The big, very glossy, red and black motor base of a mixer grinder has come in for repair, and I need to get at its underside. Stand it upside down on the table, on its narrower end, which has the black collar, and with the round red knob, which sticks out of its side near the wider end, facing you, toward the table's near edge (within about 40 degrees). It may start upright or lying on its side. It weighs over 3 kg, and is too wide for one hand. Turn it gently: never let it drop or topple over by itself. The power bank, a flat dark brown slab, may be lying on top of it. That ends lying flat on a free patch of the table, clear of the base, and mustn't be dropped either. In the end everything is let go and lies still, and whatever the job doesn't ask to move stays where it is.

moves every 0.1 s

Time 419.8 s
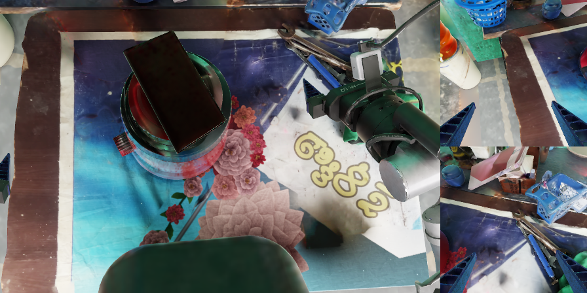C577 R570699331471559575594501535104e610669220 L414698291512559580598503483103e408671174

R497495499 L503500501497498497500
R494490498499499499500 L506499502494496494500
R492486499499499499500 L508497504493496494500
R494488500 L506497504495497496500
R494488499499499499500 L507497504495497496500
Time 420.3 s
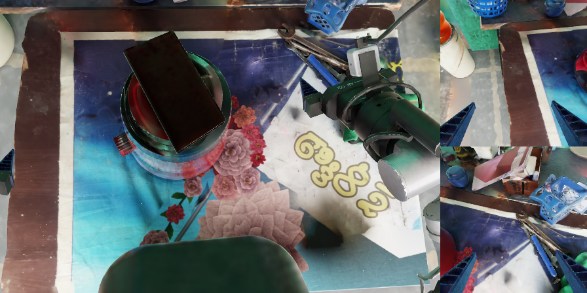C577 R567695330471561573593502536104e610668223 L417698292512566574599493490103e404672181

R493488498 L508499503494496494500
R491485499499499499500 L508497504494496494500
R494489499 L506498503495497495500
R493489500499499499500 L506498504495497495500
R492489498 L507499503493496494500
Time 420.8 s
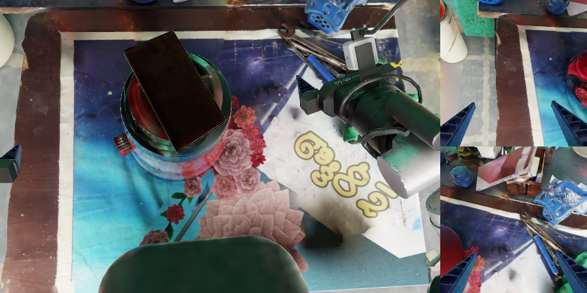C577 R564689329471564572593501536104e612666228 L420697293514573567598482499103e400672190

R491486498499498499500 L508498504493496494500
R493490498 L506499503495497495500
R494490499499499499500 L506499503495497495500
R492489498 L507499503493495494500
R491486498499499499500 L508498504493495493500
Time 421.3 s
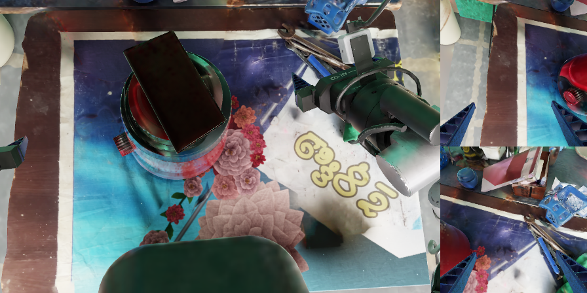C577 R560684328471566570593501538104e613663234 L423697294517579559596472509103e396670200

R493490498 L506498503495497495500
R493490499499499499500 L506499503494497495500
R492490498 L507499503493496494500e489487516
R491486498499498499500 L507498504493496494500e487484515
R493490498 L505499502495497496500
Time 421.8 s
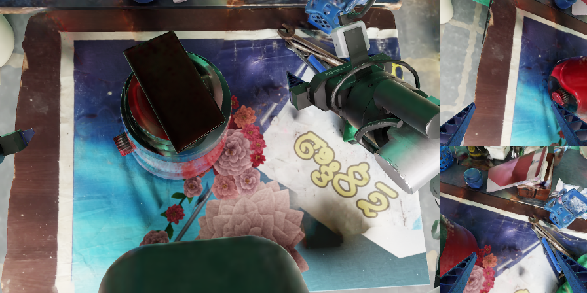C577 R557678327471568568592501539104e613659240 L427696296521583552591464519103e392666208

R494490499499499499500 L506499502494496495500
R493490498 L507499502493495494500
R492487499499499499500 L507498504493496494500e490485514
R493490498 L506499503495497495500e489482508
R494490499499499499500 L504500503494496495500
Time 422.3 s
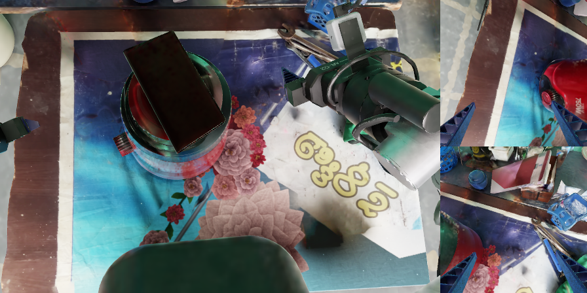C577 R553673327471569566591500540104e613655246 L430696297526586544586458531103e389661214

R493489498498499499500 L507500502493496494500
R492487499 L507498503493495494500
R494490499499499499500e504481509 L506498502494496495500e494487508
R493491498e505478509 L506498503494497495500e493485507
R493490498498500498500 L506499503493496494500
